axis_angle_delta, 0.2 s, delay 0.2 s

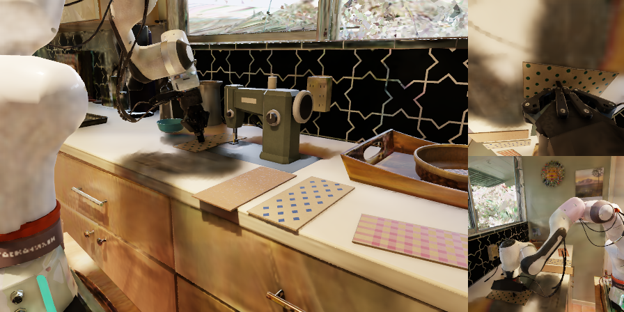R 586 313 20, 13 -18 -97, 96 26 8, 0. Camera -74 -563 293, 65 70 -29, 73 -68 0

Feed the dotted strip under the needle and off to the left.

position: -4.0 0.1 -1.1; rotation: 0.76 0.64 0.06 5.3; gripper: 0.0
